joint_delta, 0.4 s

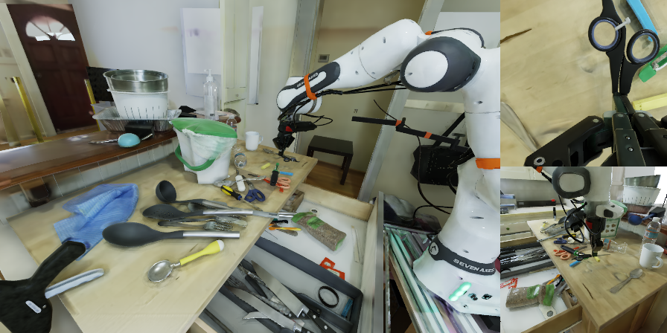R joints -6 26 -33 -101 20 127 -10, 558 -371 70, 8 -1 -100, 60 80 4, 3. Camera 473 542 440, 22 -87 -44, -96 -27 5

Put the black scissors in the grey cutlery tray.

R578394487358431562563497
